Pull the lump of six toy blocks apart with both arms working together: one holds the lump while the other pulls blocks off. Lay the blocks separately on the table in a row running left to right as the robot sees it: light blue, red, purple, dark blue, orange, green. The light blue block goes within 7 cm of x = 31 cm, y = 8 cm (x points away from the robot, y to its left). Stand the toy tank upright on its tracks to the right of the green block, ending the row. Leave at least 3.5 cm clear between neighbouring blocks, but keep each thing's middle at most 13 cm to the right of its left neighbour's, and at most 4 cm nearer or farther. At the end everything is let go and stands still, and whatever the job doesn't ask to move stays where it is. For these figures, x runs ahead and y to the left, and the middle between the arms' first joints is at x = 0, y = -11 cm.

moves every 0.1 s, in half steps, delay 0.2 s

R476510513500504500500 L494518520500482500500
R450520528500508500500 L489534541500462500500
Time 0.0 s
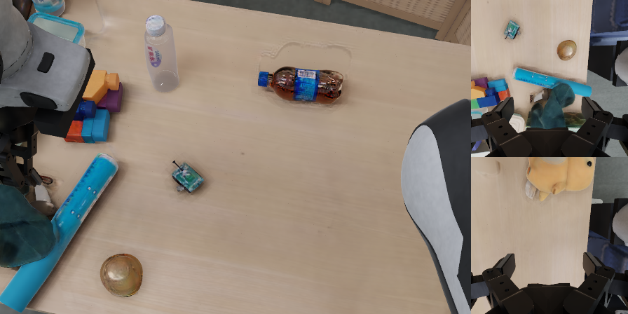C564 R566651303497600496481496402085e546562191 L443648326498600500480499402085e423562212

R410538550502516500500 L480560569500436500500
R376556566500520500500 L476582588498420500500
R358570576500524500475 L476596600496410501500
R352576581498526500475 L477600606496406499500
R353576585496526501479 L478600612496404499500
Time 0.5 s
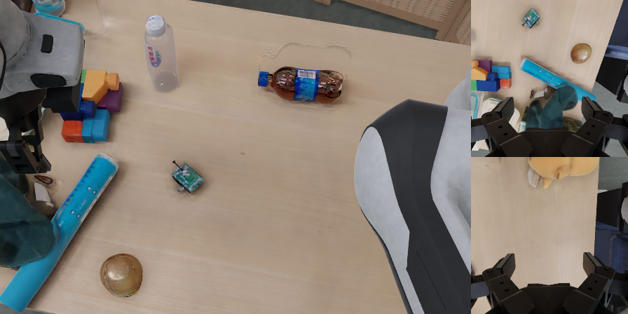C564 R555654309498600499475498403083e546560195 L440654334498600502509502400085e426559219

R354572589496528503488 L481598614496402499500
R352570591496528503500 L479596616496402499500
R350572591497528505500 L481596616497402496500
R348576592497528505500 L481598616497402496500
R348580592497528505500 L479600616497402496500
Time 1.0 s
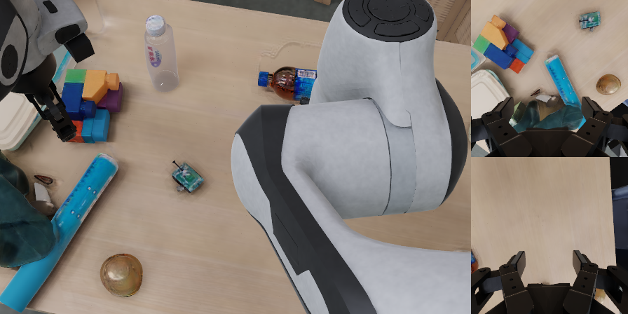C564 R526666324500600501460501408060e545556217 L435672353497600501568503427085e430555247

R354588591496528503500 L479600616498402498500
R358596590496528501500 L477600616498404498500
R362608587496528501500 L481590603498418500500
R366618586498526502500 L480578589498432500500
R371628581498526502500 L483554562498456502500
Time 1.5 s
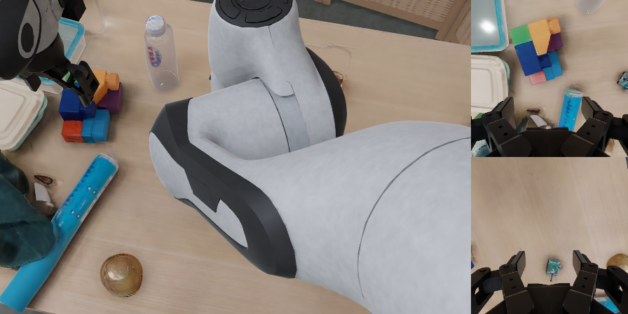C564 R501679337500600502446501416060e543558243 L431687371499600500598501479085e429559271

R376636578498526502500 L487532539498474502500
R399620568498524500500 L492516522498488502500
R417602558498520500500 L494508513500494502500
R449568544498514500500 L495506507
R471540532500508500500 L495508505
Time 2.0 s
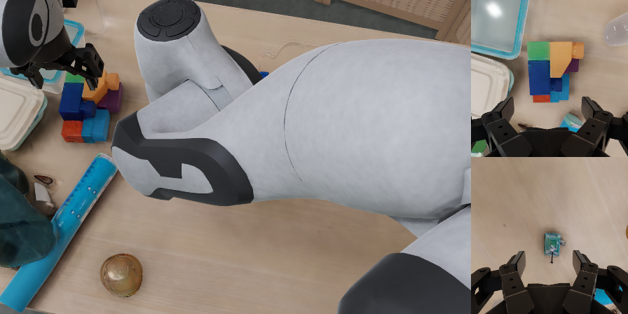C564 R481699348500600501435501424060e540567267 L430693378500600500600500496085e428563282

R486520523 L494508503
R495510515 L496508503
R496508511 L498506502
R497510507 L500504502
R497512505
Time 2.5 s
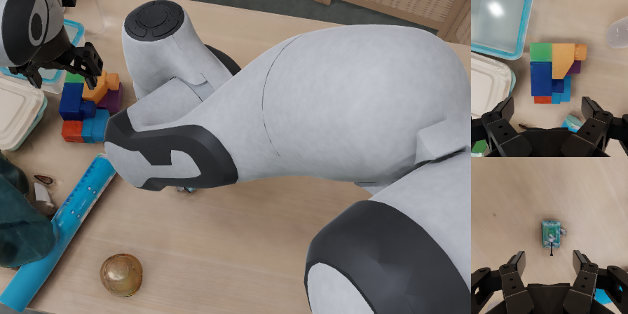C564 R478702351499600501433500426060e538572274 L429693379499600499600501498085e428563283

R496510503
R498508502
R498502502
hold
hold
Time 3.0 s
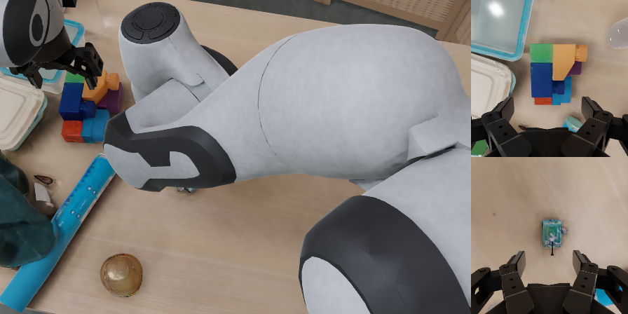C564 R477704352500600501432501427060e537573275 L429694379499600500600501498085e428563283

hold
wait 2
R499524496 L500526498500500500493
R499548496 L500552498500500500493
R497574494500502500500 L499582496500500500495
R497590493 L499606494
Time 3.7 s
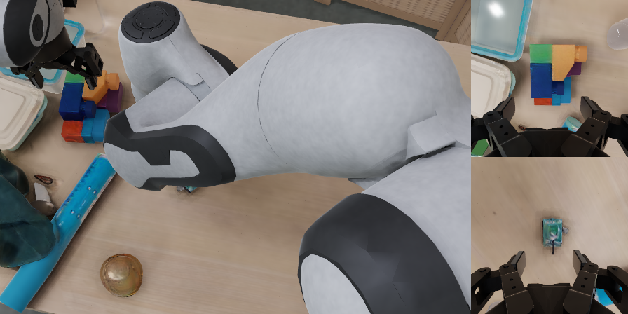C564 R477705352500600502432501427060e537575277 L429695379499600500600501497078e428564285

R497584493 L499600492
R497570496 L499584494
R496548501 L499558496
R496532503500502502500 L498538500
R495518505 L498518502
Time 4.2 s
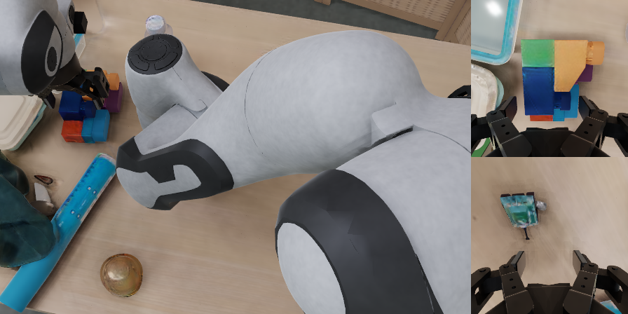C564 R477718350500600501432501427060e535580281 L429710378499600500600501497078e427569293

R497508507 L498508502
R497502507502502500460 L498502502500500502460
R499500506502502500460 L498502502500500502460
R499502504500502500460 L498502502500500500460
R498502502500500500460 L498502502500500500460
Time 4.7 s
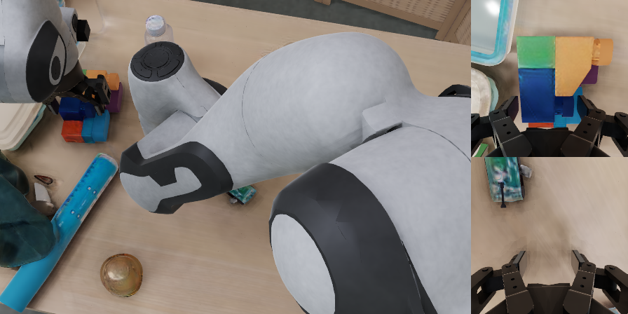C564 R477721350500600501431500428052e534581283 L429714378499600500600501497069e427571295

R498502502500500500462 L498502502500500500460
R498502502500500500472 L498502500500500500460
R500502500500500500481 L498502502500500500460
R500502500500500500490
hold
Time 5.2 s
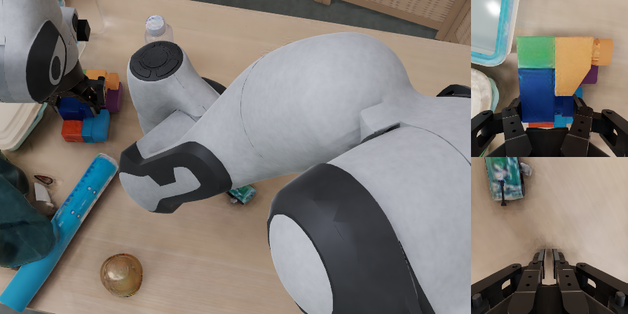C564 R477721351500600501431501428006e534582283 L429714378499600500600501497055e428571295

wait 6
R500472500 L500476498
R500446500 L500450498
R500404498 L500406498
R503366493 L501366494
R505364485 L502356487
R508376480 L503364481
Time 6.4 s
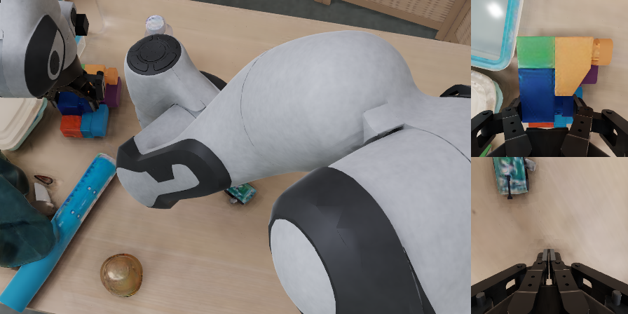C564 R475714353500600504430502428001e534579280 L429708381498600501600502497055e428569292

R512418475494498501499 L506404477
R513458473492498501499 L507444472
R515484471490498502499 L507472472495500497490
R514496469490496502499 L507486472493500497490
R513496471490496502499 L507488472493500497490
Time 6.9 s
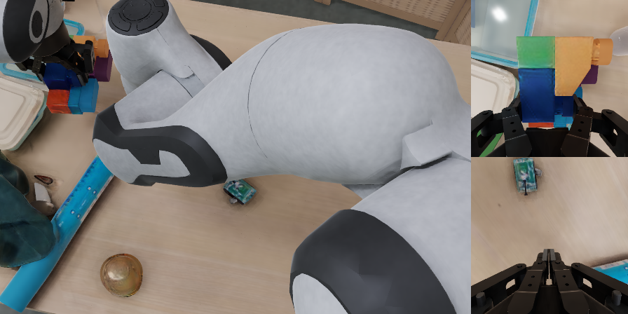C564 R475699355500600506430504429001e536572273 L428693382497600502600503497055e428564284

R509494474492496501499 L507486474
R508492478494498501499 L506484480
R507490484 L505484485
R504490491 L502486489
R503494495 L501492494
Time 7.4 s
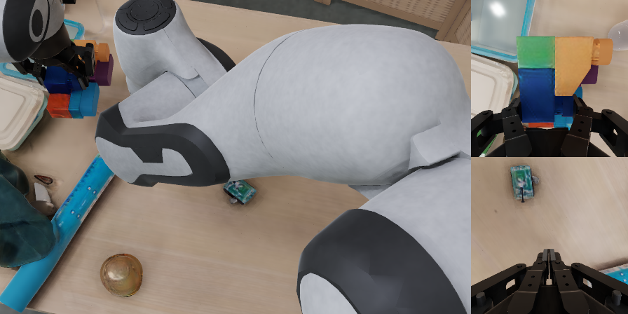C564 R476699351499600502431500428001e537572273 L429692379498600499600502498055e428563283

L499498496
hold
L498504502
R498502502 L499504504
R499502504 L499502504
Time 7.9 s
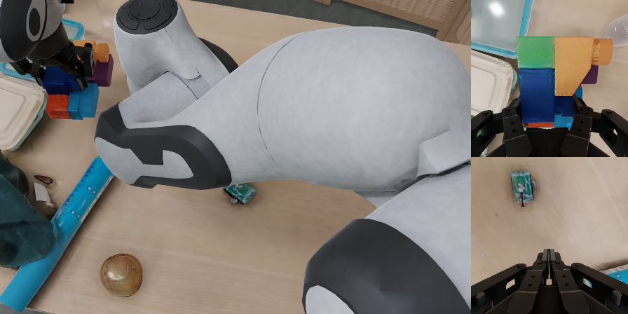C564 R477698350499600501431500428001e538571271 L429691378499600499600501497055e428562281

R499502504 L499502504
R499502504 L499502504
R499502504 L499502504
R499502504 L499502504
R497502505 L499502504
R528512497500496500540 L499502504
R557520489500494500540 L499502504
R604538478500488500540 L499502504
R638550468502486500540 L499502504
R628572468502486502538 L499502504
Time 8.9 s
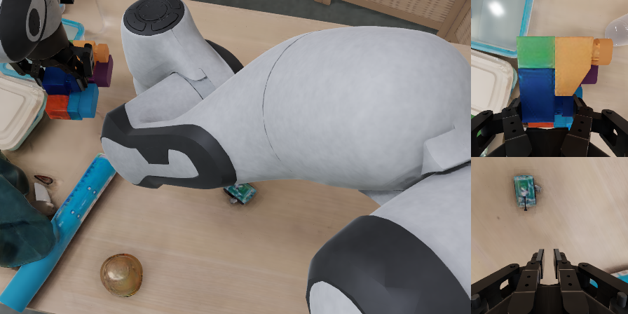C564 R482701350500600500432500426022e539570272 L429691378499600499600501497055e428562281

R604590468504490501529 L501502504
R557586477504492501520 L501502504
R522578486504494499511 L501502504
R499562496504494499500 L501502504
R491548504504494499500
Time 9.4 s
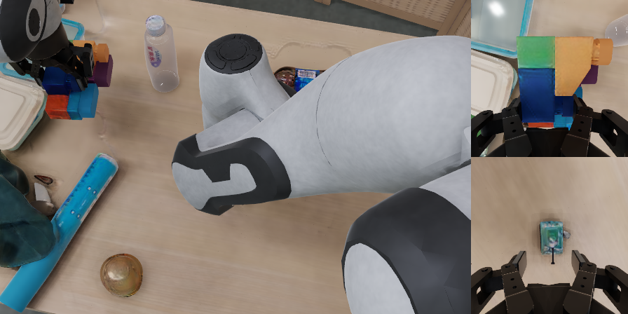C564 R501714345499600499435499424059e544571273 L429691378499600499600501497055e428562281

R491532508506496499500
R492518510506498499500
R494510513506498499500
R494508513
R496508513
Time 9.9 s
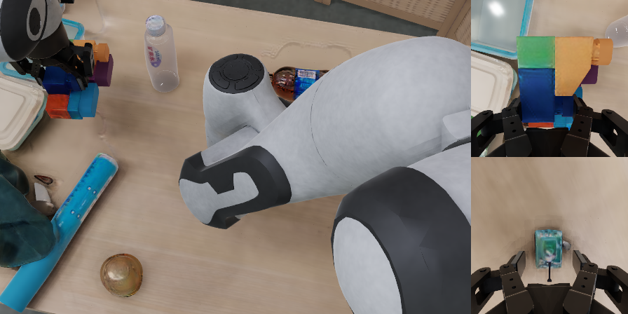C564 R501720344499600499437498422060e543574277 L429691379499600499600501497055e428562282

R496508511
R496508509
R495506505
R496504503
hold
